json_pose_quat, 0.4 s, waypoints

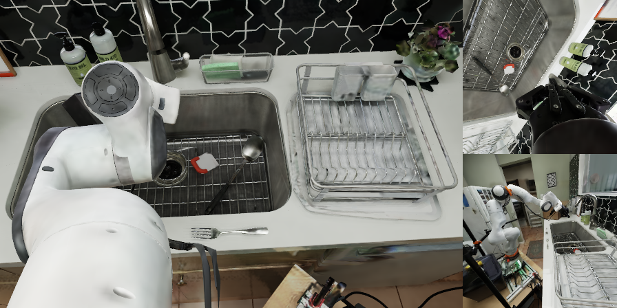R 620 -238 429, 54 -33 -78, 80 -8 59, 3. Camera 134 -13 995, 35 -39 -85, -75 -66 -1
{"arm": {"position": [0.620, -0.238, 0.429], "rotation": [0.316, 0.726, 0.601, 0.109], "gripper": 0.003}}

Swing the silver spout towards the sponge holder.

{"arm": {"position": [0.666, -0.283, 0.563], "rotation": [0.347, 0.761, 0.530, 0.140], "gripper": 0.000}}
